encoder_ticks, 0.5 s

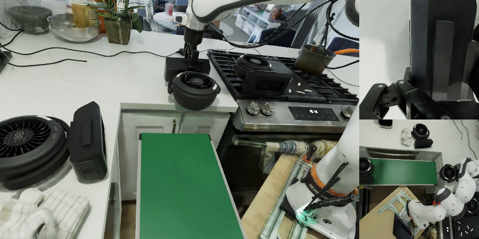R joints -15 18 14 -97 -5 116 -53, 649 -31 119, 0 -2 -100, -79 61 -1, 77. Camera 180 637 486, 44 -64 -63, -74 -66 15
1876,2251,2210,944,1988,3369,1450,77

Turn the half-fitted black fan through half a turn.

1860,2389,2280,1172,1942,3259,855,37
